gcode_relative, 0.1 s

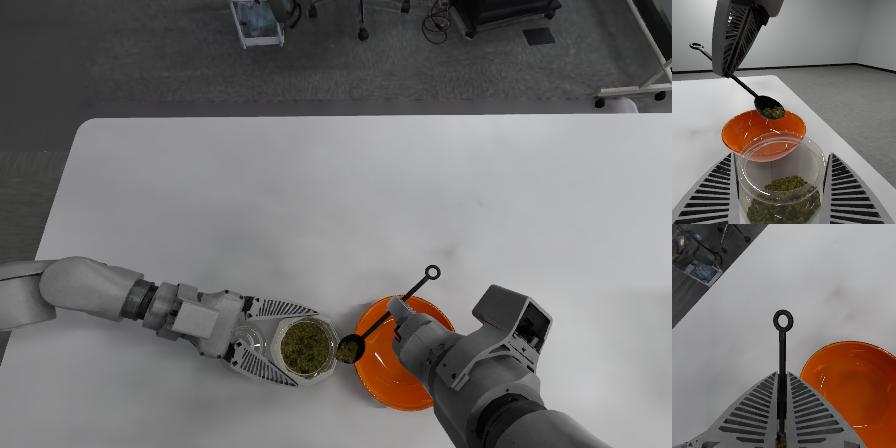R 499 -38 214, 16 46 -87, 26 -87 -42, 7. L 345 11 133, 54 -76 -37, -82 -58 0, 104. Camera 396 -17 705, 21 27 -94, 78 -63 0

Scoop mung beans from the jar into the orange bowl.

T1 G91 G1 X2.8 Y-4.9 Z-2.1 A-0.3 B-0.6 C-0.7 S1.1
T2 G91 G1 X0.0 Y0.0 Z0.0 A0.0 B0.0 C0.0 S99.6
